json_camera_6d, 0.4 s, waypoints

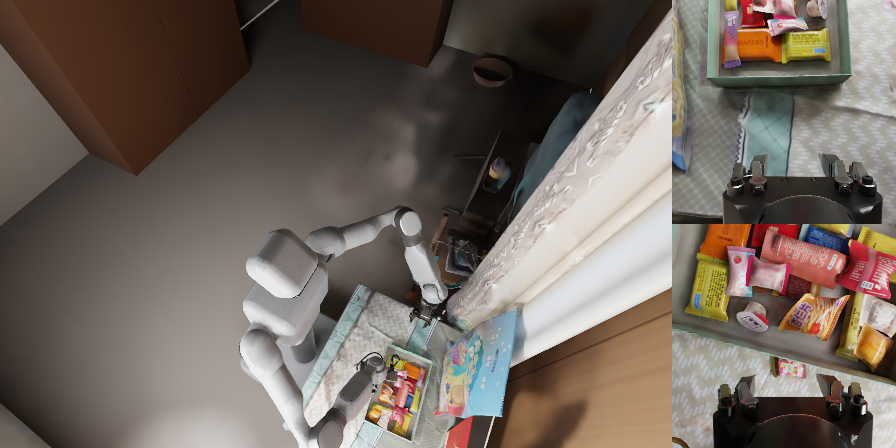R 165 714 1646, 4 52 85, -12 85 -51, 67. L 388 483 1742, -10 67 73, -92 -35 20, 56. Camera 1858, 0 -54 -84
{"right": {"position": [0.165, 0.714, 1.646], "rotation": [0.992, 0.081, -0.099, -0.121, 0.852, -0.510], "gripper": 0.067}, "left": {"position": [0.388, 0.483, 1.742], "rotation": [-0.387, 0.653, -0.651, -0.917, -0.346, 0.199], "gripper": 0.056}}

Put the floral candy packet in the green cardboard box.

{"right": {"position": [0.157, 0.740, 1.682], "rotation": [0.982, 0.160, -0.103, -0.190, 0.825, -0.532], "gripper": 0.067}, "left": {"position": [0.388, 0.483, 1.741], "rotation": [-0.387, 0.653, -0.651, -0.917, -0.346, 0.198], "gripper": 0.057}}
